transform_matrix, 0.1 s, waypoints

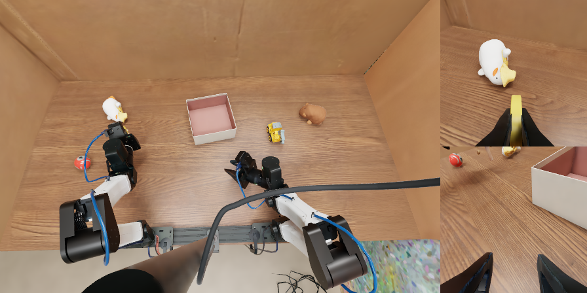R 244 -73 99, 47 79 -39, 82 -56 -13, 38. L 391 344 130, 89 28 -36, 31 -95 2, 8. Camera 5 -16 893, 38 -3 -92, -4 -100 1
right matrix: 0.321 0.820 0.474 0.244 0.262 -0.558 0.788 -0.073 0.910 -0.129 -0.394 0.099; gripper: 0.038
left matrix: 0.332 0.310 0.891 0.391 0.132 -0.950 0.282 0.344 0.934 0.024 -0.357 0.130; gripper: 0.008

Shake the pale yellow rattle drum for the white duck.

right matrix: 0.333 0.813 0.478 0.244 0.264 -0.567 0.780 -0.072 0.905 -0.133 -0.403 0.099; gripper: 0.039
left matrix: 0.314 0.376 0.872 0.392 0.125 -0.927 0.354 0.370 0.941 -0.003 -0.338 0.124; gripper: 0.000
